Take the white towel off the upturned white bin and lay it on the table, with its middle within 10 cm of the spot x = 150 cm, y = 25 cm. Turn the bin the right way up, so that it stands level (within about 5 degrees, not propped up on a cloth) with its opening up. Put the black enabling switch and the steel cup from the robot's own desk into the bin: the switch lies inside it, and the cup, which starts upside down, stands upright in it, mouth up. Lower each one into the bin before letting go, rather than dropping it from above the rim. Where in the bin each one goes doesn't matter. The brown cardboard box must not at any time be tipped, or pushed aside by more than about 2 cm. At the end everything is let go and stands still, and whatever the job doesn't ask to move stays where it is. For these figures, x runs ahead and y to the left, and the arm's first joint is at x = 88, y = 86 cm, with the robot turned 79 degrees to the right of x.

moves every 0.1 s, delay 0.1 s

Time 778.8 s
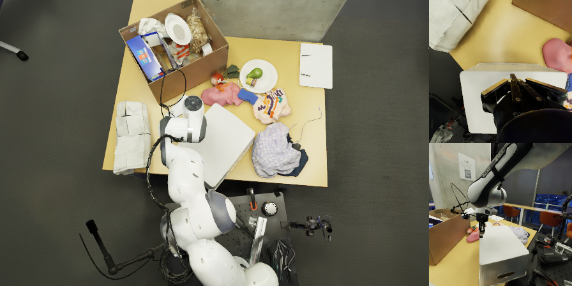C575 R472807359491599506562501579000e486686250

hold
R500502501
R500504501
R500505501
R500508501500501500500
R500509501
R500509502
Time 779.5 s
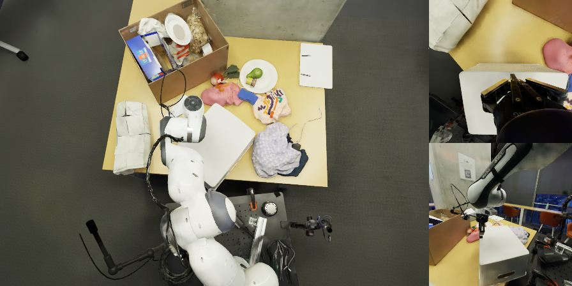C575 R472808359491599506562501579000e486687250

R500509503501502500500
R499509503
R498509503
R498508502
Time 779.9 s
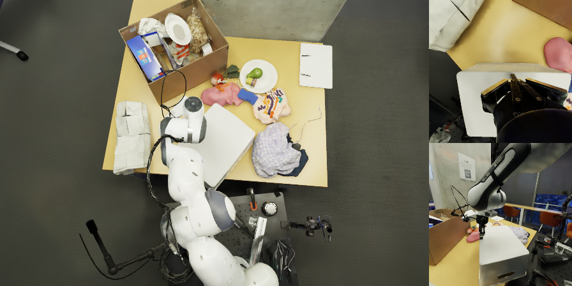C575 R473810359492600506562500579000e486688251

R498508502
R498507502
R498507503
R498507503
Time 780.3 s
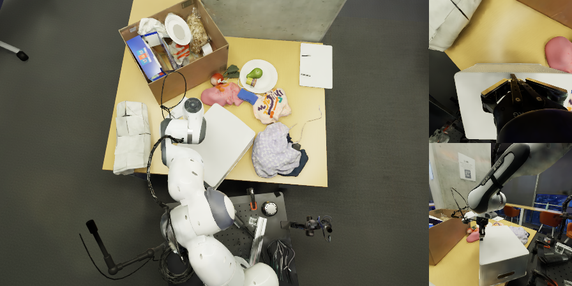C575 R473812359493600506562500579000e486689252

R498508503
R497508503
R497510502
R500500500500500500500
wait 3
R501504499
R501508497
R502515494
R503522491500501500500
R504529488
R505537485501502501500
R505544481
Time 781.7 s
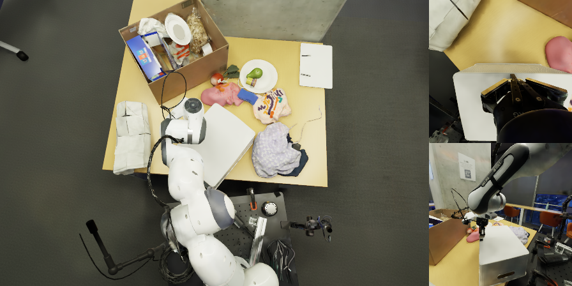C575 R473813359492600506562500579000e486690252

R506551478
R502551478
R498551479498502499500
R495550480497502499500
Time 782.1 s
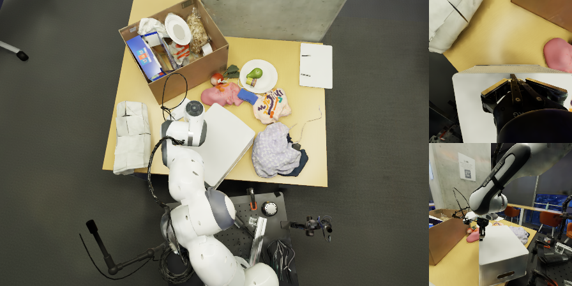C575 R472813359491599509562498578000e486689251

R493550482496502499500
R491549483496502499500
R491549486496502499500
R490548490496502499500
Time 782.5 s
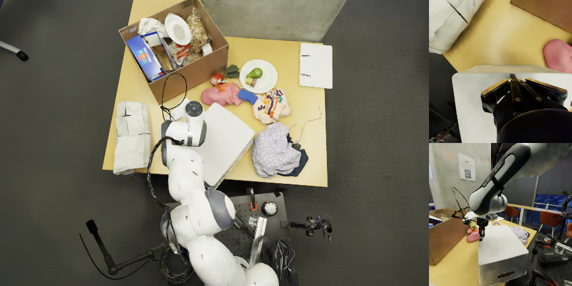C575 R472813360491599510562498578000e486689252

R490547492496502499500
R490547493495502499500
R491546493495502499500
R492545492494502498500
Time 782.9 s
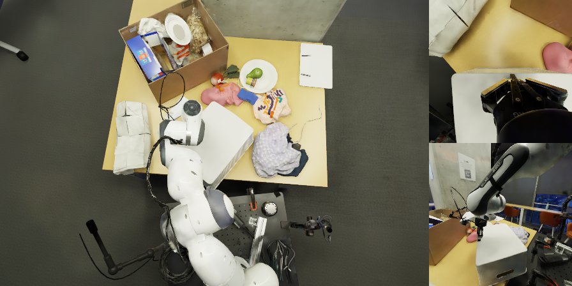C575 R469813362490599511562497578000e485691252

R493544491494502498500
R493543491494502498500
R494543493494502497500
R494542495494502497500
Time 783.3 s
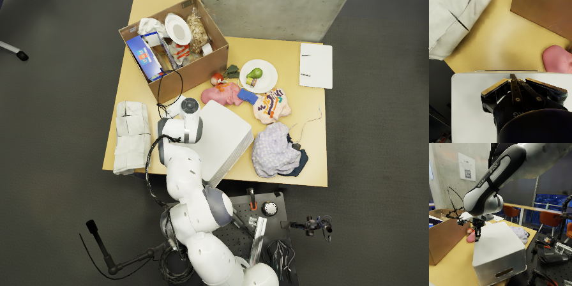C575 R467813364490599511562498578000e485693253

R496541496494502497500
R497540497494502496500
R499539498494502496500
R499538501495502496500
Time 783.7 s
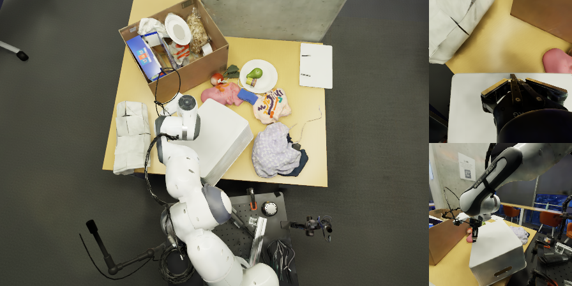C575 R464814367489599510562499578000e484696255

R497536503495502496500
R496535505496502497500
R494533507497502497500
R492531510498502499500
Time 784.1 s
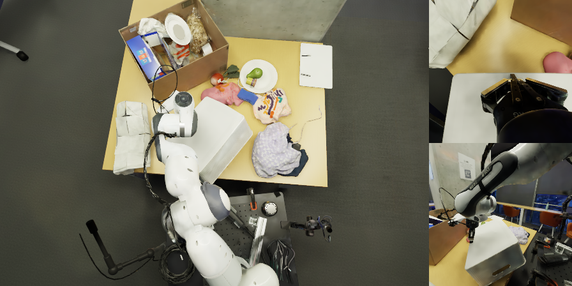C575 R460815370489599509563499578000e484701257

R490529512500501501500
R488528513501501503500
R487527514502502504500
R488529513499502500500
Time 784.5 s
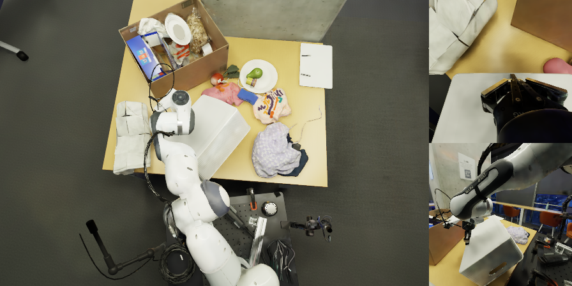C575 R455817374487599511562499578000e484708259

R489531512496502495500
R497534504492502490500
R506537496489502486500
R517537488489501485500
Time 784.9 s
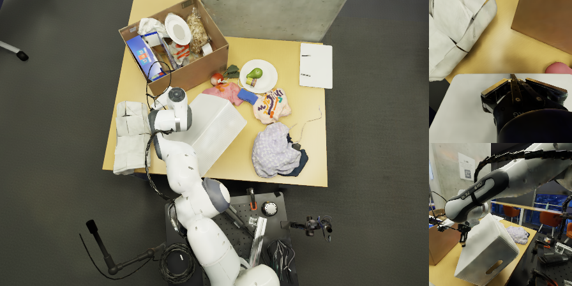C575 R451821377489599508563501578000e485717262

R525535483490501486500
R525515486493501489500
R521491491495501492500
R514465497498501495500
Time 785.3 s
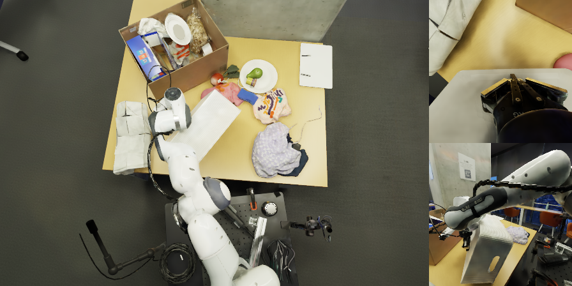C575 R457830373499600499563501578000e486726264

R508449499499501497500
R504441497
R504440494498501498500
R504441491
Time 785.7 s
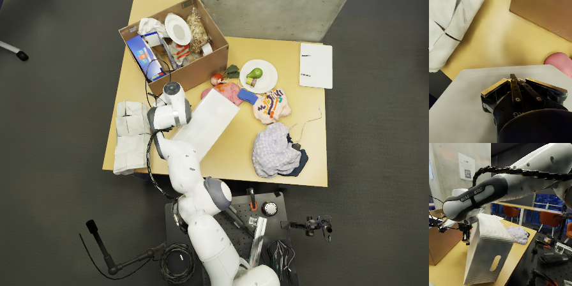C575 R458818376501600500563500578000e487722263

R504443489498501499500
R504442488499501500500
R503441488499501500500
R502438486499501501500
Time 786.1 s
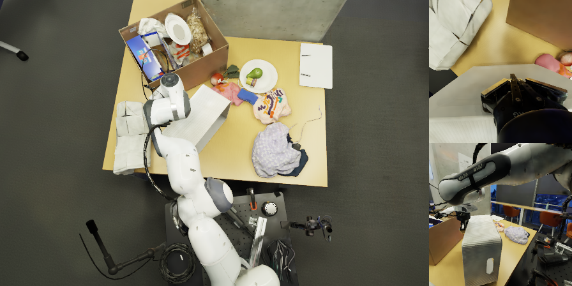C575 R457802378499600502563499578000e487713262

R501437486500501502500
R500437487500500503500
R500437488500500503500
R501456486
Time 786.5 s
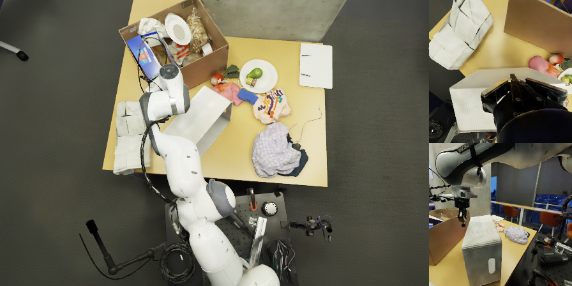C575 R457784379495600505564499577000e488704260

R502475486
R503491486
R503500486
R500500500500500500500
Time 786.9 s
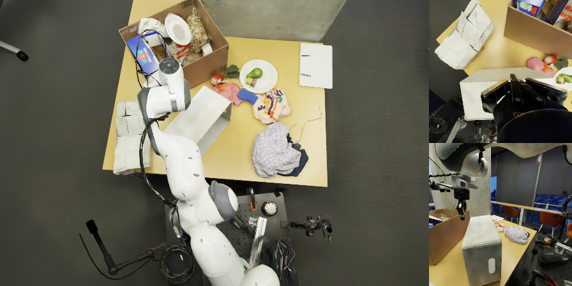C575 R457775379493600506564500577000e489699258

R500500500
hold
hold
hold
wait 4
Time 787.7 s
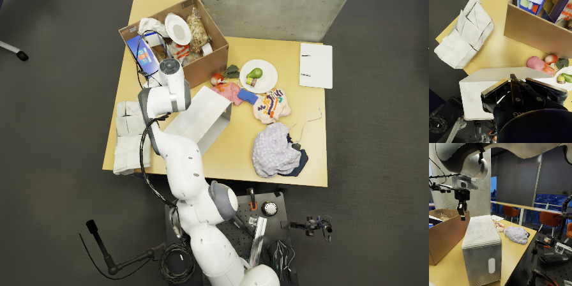C575 R457776379493600506564500577000e489699258

R498499500
R498500499
hold
hold
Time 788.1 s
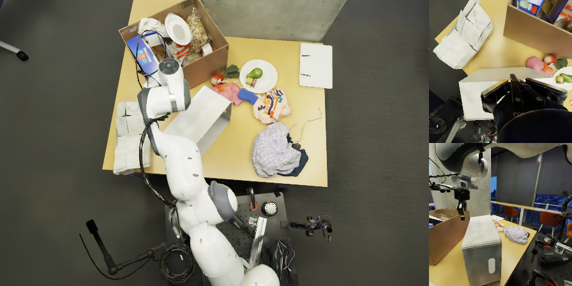C575 R457775379494600507564499577000e489699258

hold
hold
hold
hold
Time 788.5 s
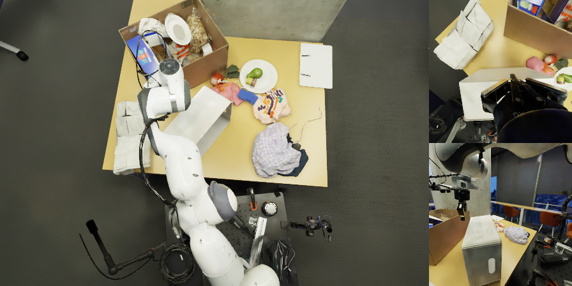C575 R457776379493600506564499577000e488699258

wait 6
R500494500501496501500
R500487501503493502500
R502476498507485505500
R504467494510479507500
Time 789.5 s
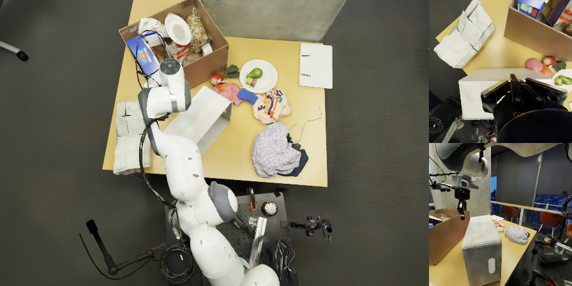C575 R457774380492599509560498580000e489696257

R514470482514473508500
R513479476511477507500
R520486463514473507500
R526491453519467507514
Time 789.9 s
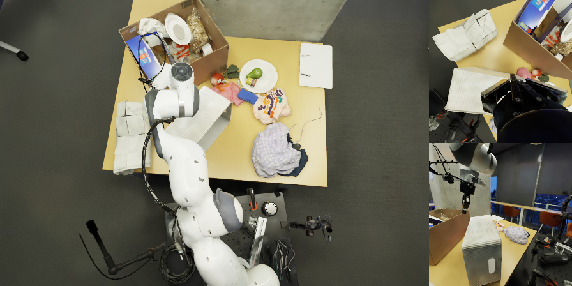C575 R461765380483596520541488591000e492683250

R530493449522463508500
R526494451517470506500
R527493452518472504505
R520491463516478503500
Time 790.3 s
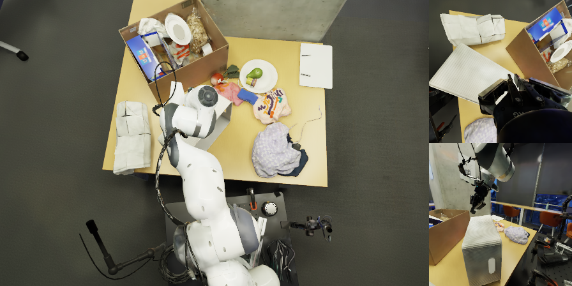C575 R470765370469590532512470595015e500668239

R519491466518477503500
R516492473516479502500
R519492475519478501524
R516492480517482500524
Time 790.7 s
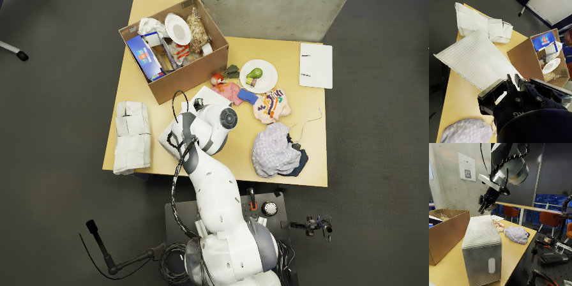C575 R477765361459583539492455589020e508660231

R518492480519481500521
R515492484517484500511
R517492483520482500525
R512491488516486500524
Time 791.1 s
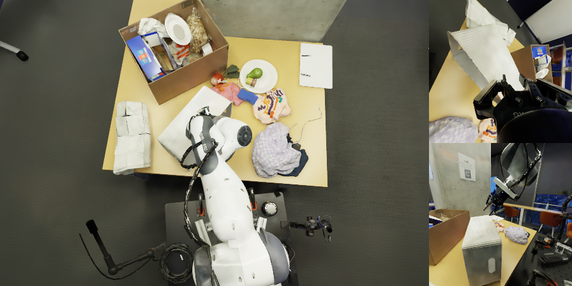C575 R483765354452576545478440577044e513657226

R515491485520483500521
R518494481523480500532
R513493485519483501522
R520497482521481501521
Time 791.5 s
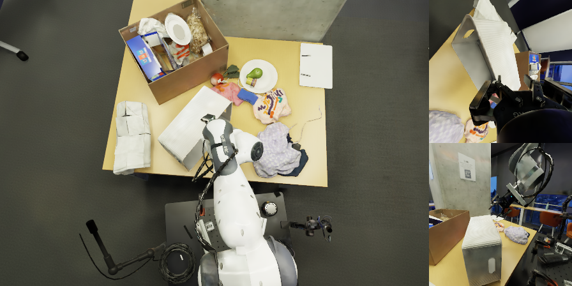C575 R489767347447568550466428561071e516655223

R519505484518484501514
R519514484516487502500
R513510492511492502500
R504502500507495502500
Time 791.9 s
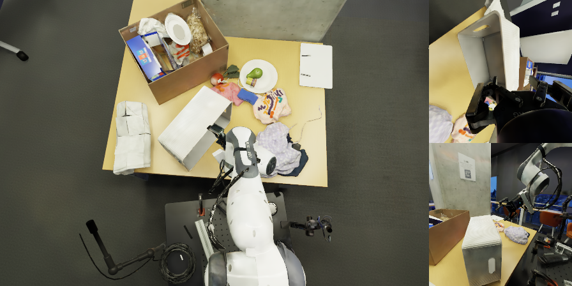C575 R497772339440561552458421544089e520654221

R498495508504497502500
R494491512503497502500
R494490513503498502500
R495491513503498502500
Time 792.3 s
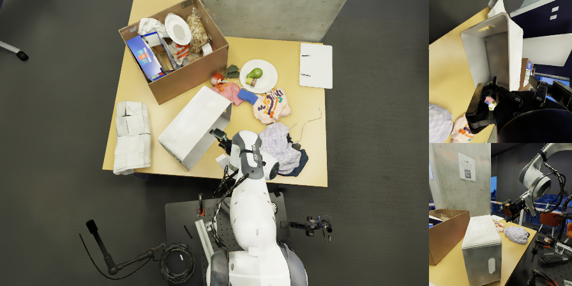C575 R498774337439559553457420541089e520654221

R497492513502498502500
R498494511
R500499508
R501503504
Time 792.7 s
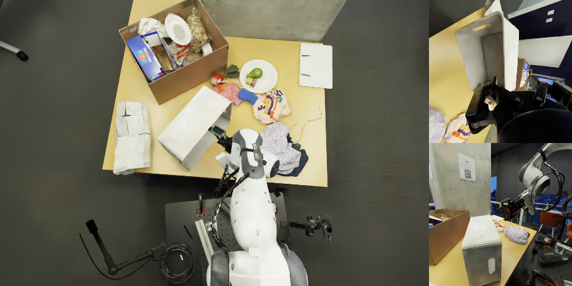C575 R497770340437557553458418538089e521654221

R501505502
R500505500
R500503499
hold
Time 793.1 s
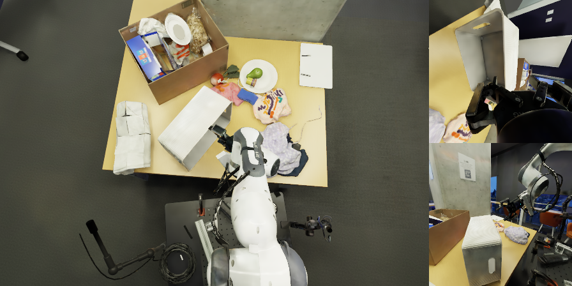C575 R497771341437557553458418538089e521654222

hold
hold
hold
hold
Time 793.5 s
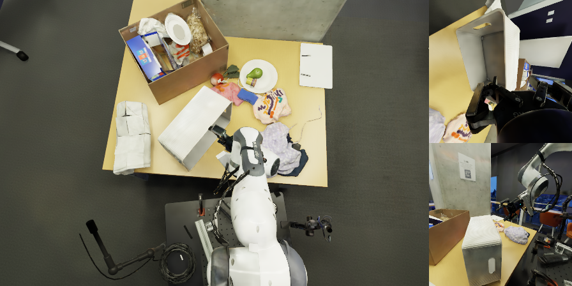C575 R497772341437557553457418538089e521655223

hold
hold
R499498499
R499498499
R499498499
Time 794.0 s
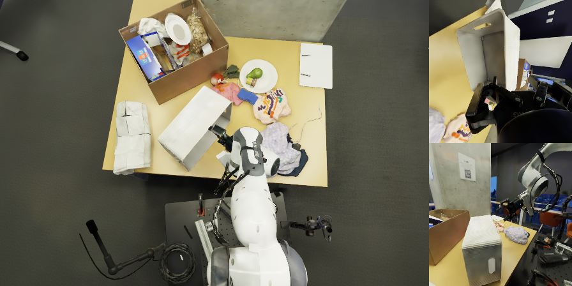C575 R497772341437557553457418538089e521655223

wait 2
R498501502
R495505505
R489513512500498500500
R485520519500497500500
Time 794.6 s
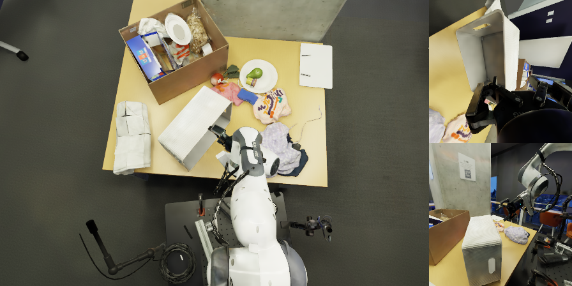C575 R496771341437557552457418538089e520655223

R481528525500496499500
R480534529500496499500
R480534528500497499500
R481531526
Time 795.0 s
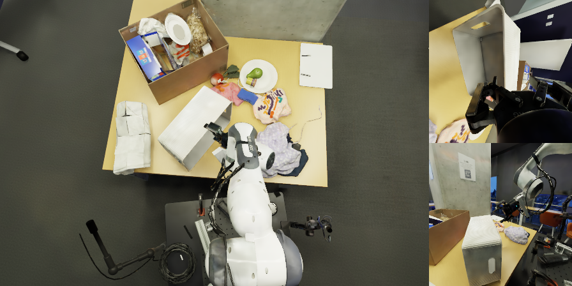C575 R491776345435557550457418537089e520658229

R483527523
R484523521
R489517517502500499460
R494513513503501499460
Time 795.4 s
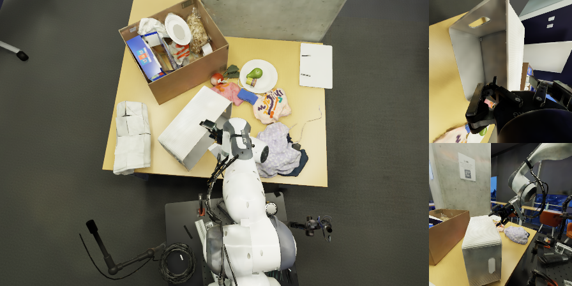C575 R486781350433558547456418537087e518662236

R498510510503501499460
R499509508503501498460
R499508507503501498460
R499508507502501498460
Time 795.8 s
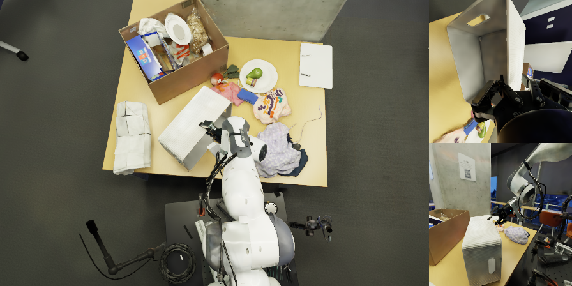C575 R485782351433557547456418537049e518663237

R500508505502501499460
R500507504501501499466
R501504504501501499477
R502502502500501498482
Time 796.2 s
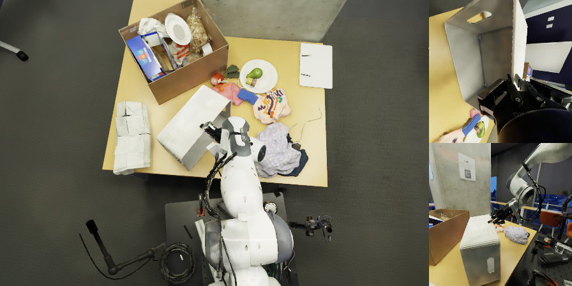C575 R485784352433556549456417535018e517664239

R504504500499501498483
R505504499499501498483
R505504499
R505504499
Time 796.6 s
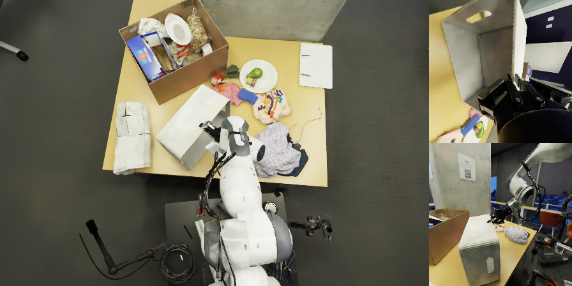C575 R484783353433556549456417535017e517664239

R505504499
R505504499
R505504499
R505504499
R505504499
R505504499
R505504499
R505504499
R505504499
R504504499
R501500498
R499496498
R493487497
R487478495
R480472493
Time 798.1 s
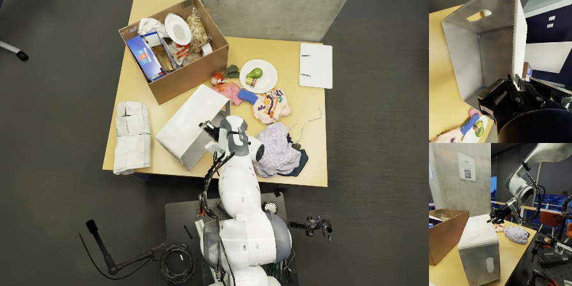C575 R484783353434557549455418535017e516664238

R475466492
R477462490499505501490
R482461488499510501485
R492464486499516501486
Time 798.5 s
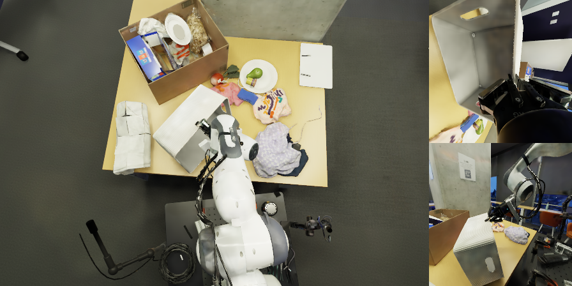C575 R479779354438559551454420538013e514662236

R500468483498520500489
R505472484497522500492
R505471487496522500500
R499467496496521501500
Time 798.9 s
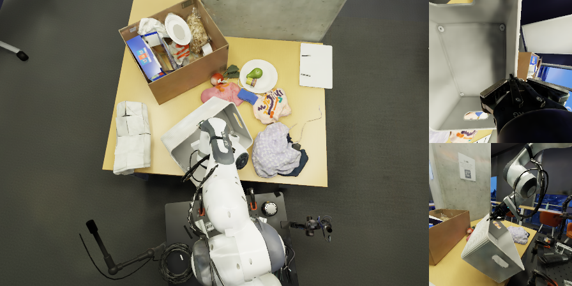C575 R482778352455566560460425552005e511660231

R498466503495521500500
R498470510494521500496
R498475515493521500496
R499481517494515500496
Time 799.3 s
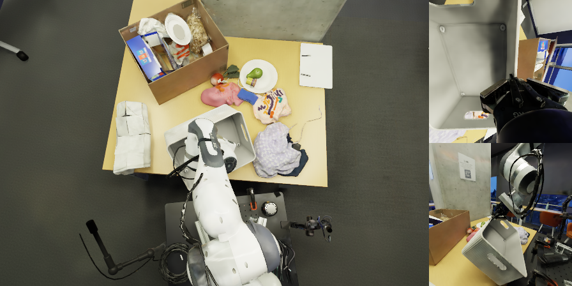C575 R485776350473573562470432567005e508659230

R498487519495511501496
R495490516496509502496
R497495512495508502496
R497496506494508501496
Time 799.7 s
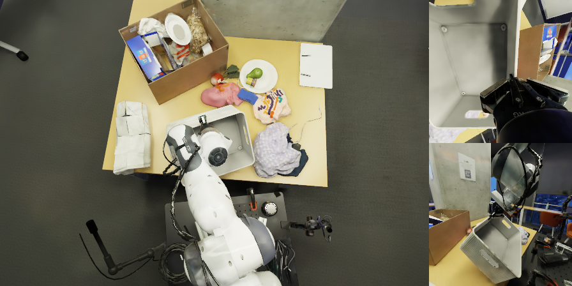C575 R487776355483578560477437574005e505661232

R499505507489510501496
R500514508484512501496
R503526511480514501496
R507533517478515500496
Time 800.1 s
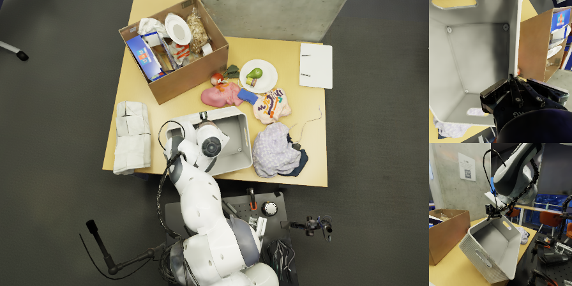C575 R488780358491584554484445582005e497665233

R509539522479513499496
R511543525479512499496
R511546525479510499496
R512549524478510500496
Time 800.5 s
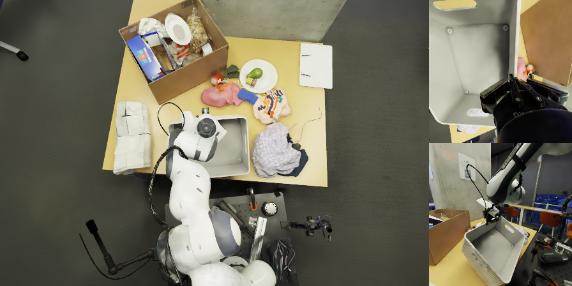C575 R490791363497592539494461592005e487674239

R512554519477509500496
R513558516477508500496
R512555513479507501496
R510550512480506501496
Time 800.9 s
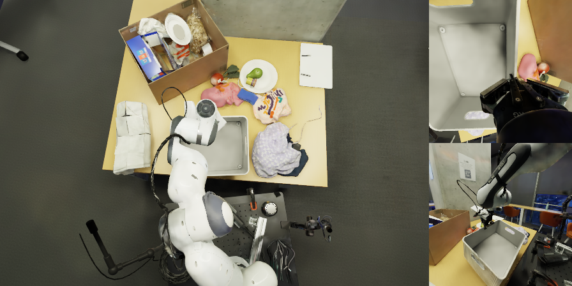C575 R493804370500597523500477597005e485688250

R507540508483505502495
R506532504486504502495
R505526501488504502495
R505522499489504502495
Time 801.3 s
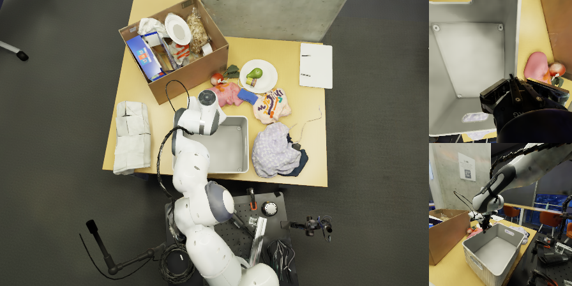C575 R494815374501599512502488599006e487701258

R505521498489504502494
R506520498489504502494
R506515496490504502494
R506513495492504502494
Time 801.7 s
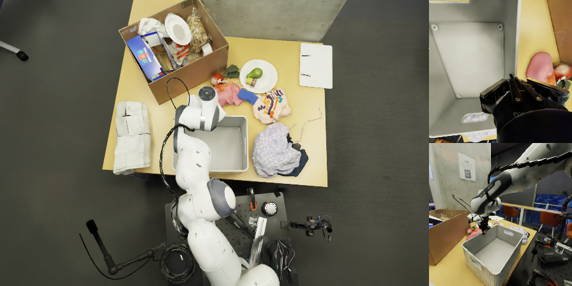C575 R494819376501600507502493600006e489707261

R506514494493504502540
R507514493494504502540
R507513492494504502538
R508508492494504502528
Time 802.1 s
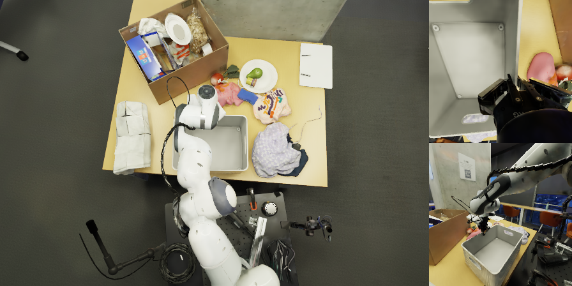C575 R493821376501600505503495600022e490709262

R507501494495503502519
R505496495496502502509
R501494496
R498495496
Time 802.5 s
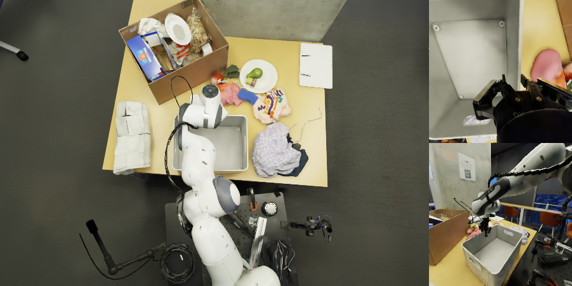C575 R496823376499600502506498600046e492711264

R496497496
R497498496
R499498496
R500498497
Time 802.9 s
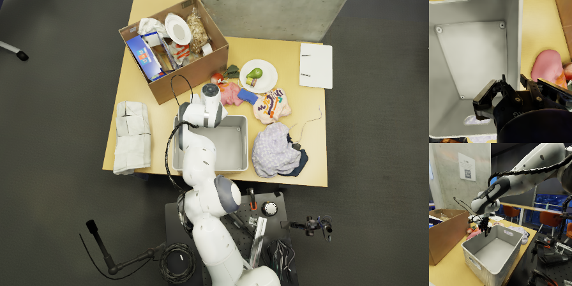C575 R495822375499600501506499600046e493711264

R501498497
R501499497
R501500497
R501500497
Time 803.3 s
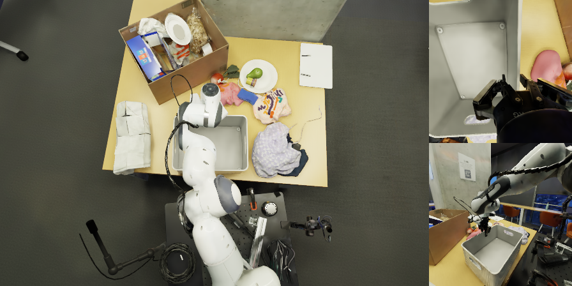C575 R495822375499600501506499600046e493710264

R501500497
R500500498
hold
hold
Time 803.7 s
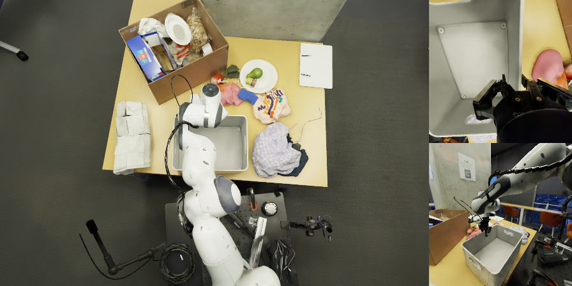C575 R495822374499600500506500600046e493710264

hold
R502500502
R502500502
R502500502
R502500502
R502500502
R501500502
R501501502
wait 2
